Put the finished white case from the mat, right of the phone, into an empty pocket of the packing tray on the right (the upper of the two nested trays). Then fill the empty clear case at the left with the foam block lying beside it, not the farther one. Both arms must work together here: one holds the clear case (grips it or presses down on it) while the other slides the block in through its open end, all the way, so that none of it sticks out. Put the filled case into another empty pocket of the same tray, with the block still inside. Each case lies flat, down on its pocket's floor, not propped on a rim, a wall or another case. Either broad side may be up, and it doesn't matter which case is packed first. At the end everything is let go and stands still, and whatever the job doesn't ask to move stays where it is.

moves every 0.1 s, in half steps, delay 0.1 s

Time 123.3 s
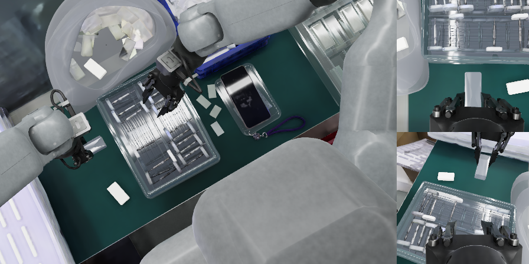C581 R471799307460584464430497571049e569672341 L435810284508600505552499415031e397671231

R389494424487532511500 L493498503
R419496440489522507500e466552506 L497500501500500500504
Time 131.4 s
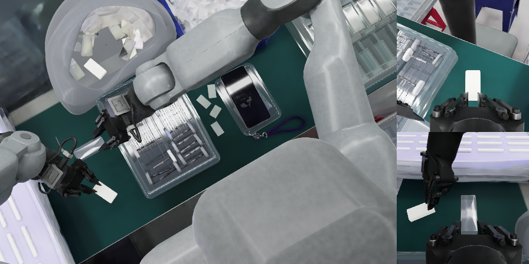C581 R439809287446577467448500585031e548694340 L439816260541590485452507413019e396671229

L433480525500432500500
L425478528501432503500
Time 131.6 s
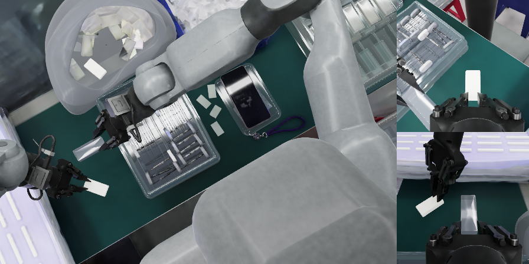C581 R439809287446577467448500585031e548694340 L434814262544590495475507403019e394671219

L427482524501432503500
L437484520500432500500
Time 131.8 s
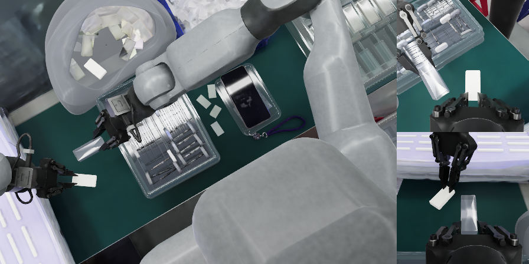C581 R439809287446577467448500585031e548694340 L426812265543590506500507400019e392671211

L440484518500436500500
L442484519500440500500e497514424
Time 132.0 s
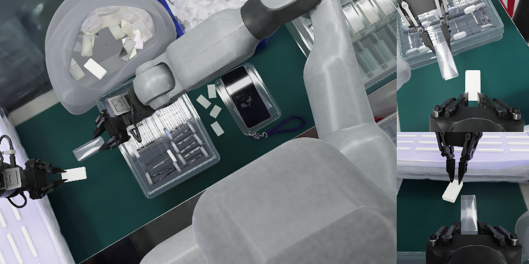C581 R439809287446577467448500585031e548694340 L420811268540590516525507403019e391671204

L459488515500456500500e498516441
L475490511500470500500
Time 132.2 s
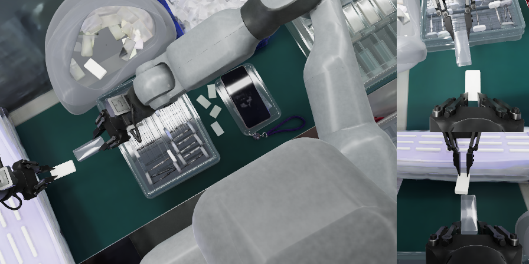C581 R439809287446577467448500585031e548694340 L414810269536590524543506410019e391672197

L489492510502486501500
L497496505
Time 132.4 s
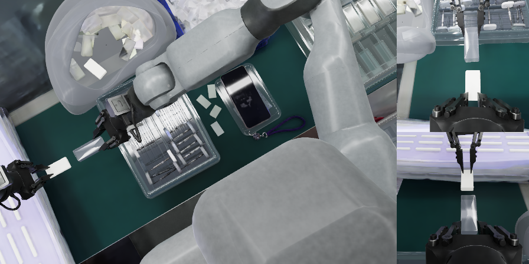C581 R439809287446577467448500585031e548694340 L412809270533590527551506414019e391673194

hold
hold
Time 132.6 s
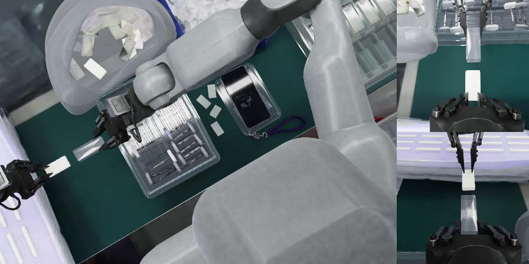C581 R439809287446577467448500585031e548694340 L412808271533590527552507415019e391673194

hold
L515502506
L530502513
L536502514
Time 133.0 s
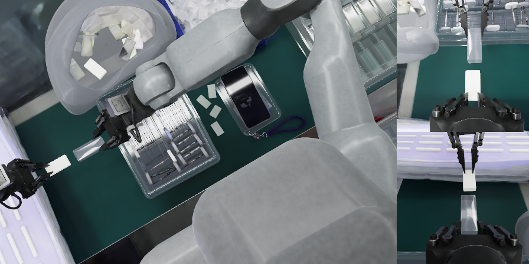C581 R439809287446577467448500585031e548694340 L413808272532590528552508415019e391673194

L531502511
L531502514
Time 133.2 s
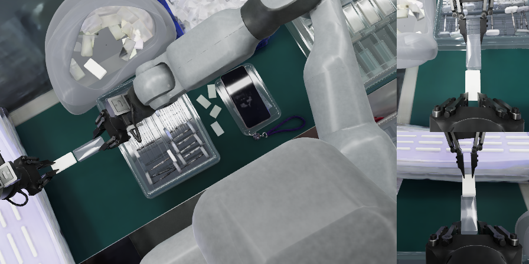C581 R439809287446577467448500585031e548694340 L416808273532590528552508415019e391673196

L535502516
L537502520
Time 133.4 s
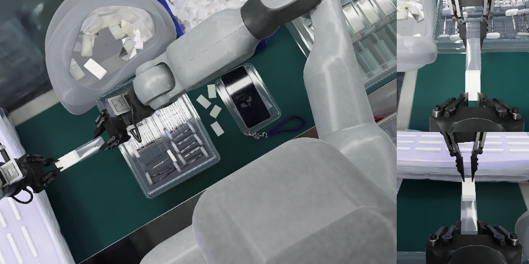C581 R439809287446577467448500585031e548694340 L419809275532590528552508415019e391673198

L537502520
L526500511
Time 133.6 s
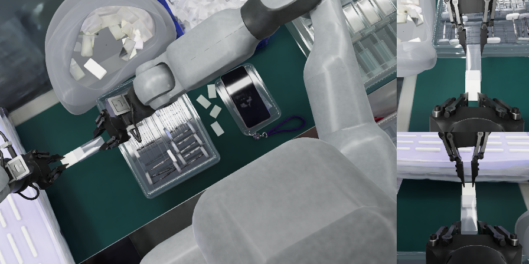C581 R439809287446577467448500585031e548694340 L422809277532590528552508415019e391673200

L511500502
hold
